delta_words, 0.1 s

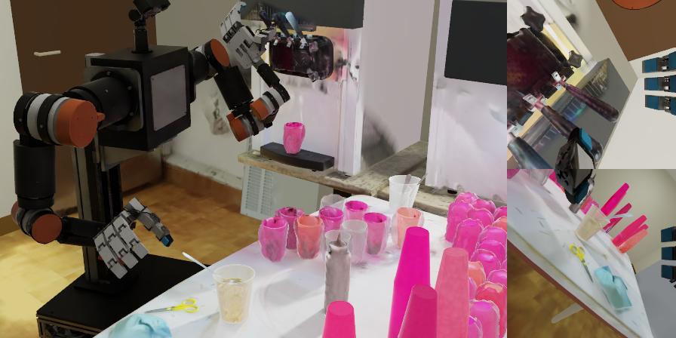R -255 724 1372, 74 62 -27, 35 -2 94, 141, tips -102 -34 150, -162 -199 128, -134 -218 125, -105 -237 123. L 29 247 2225, 50 -14 86, -86 -24 46, 114, tips -102 44 145, -140 179 140, -110 195 139, -78 206 138. Camera 862, 0 34 94, 100 0 0

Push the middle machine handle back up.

Rt500500500i500500500m499499499r500500500 L right 2 up 3 away 2 tipaway 0 open 3t500500500i500500500m500499500
